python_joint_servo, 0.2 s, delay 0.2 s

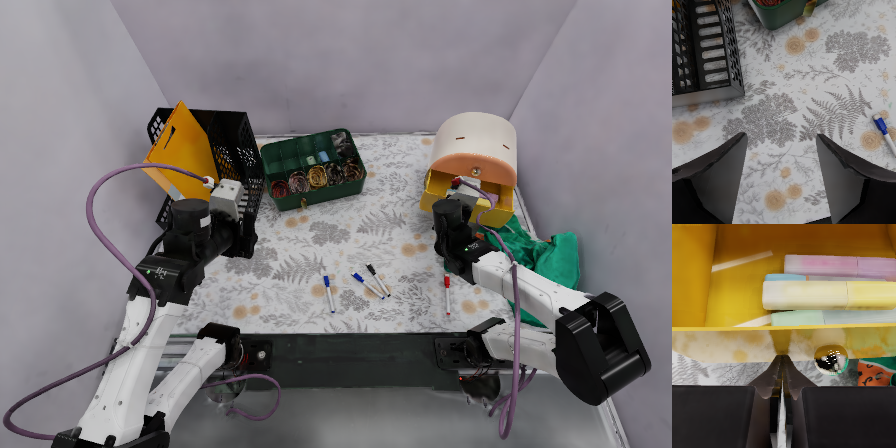R joints 25 68 32 7 42 19, 335 -266 130, 87 -34 -36, -35 -94 4, 0. L joints -12 43 53 -46 3 2, 228 250 221, 78 -21 -59, -26 -97 0, 57. Camera -129 24 849, 52 2 -86, 0 -100 -2
right.servo_j([0.443, 1.193, 0.551, 0.123, 0.738, 0.333])
right.gripper.move(0.000)
left.servo_j([-0.212, 0.756, 0.933, -0.809, 0.048, 0.037])
left.gripper.move(0.057)

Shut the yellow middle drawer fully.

right.servo_j([0.271, 1.421, 0.724, 0.290, 0.554, 0.217])
